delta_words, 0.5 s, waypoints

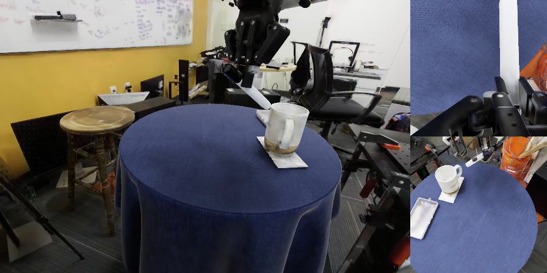R 74 71 376, -11 98 -17, 53 -9 -85, 17. Camera 269, 2 45 89, 100 -5 0

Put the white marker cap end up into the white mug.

R right 105 up 35 away 55 tipnear 11 ccw 11 tipleft 22 close 17
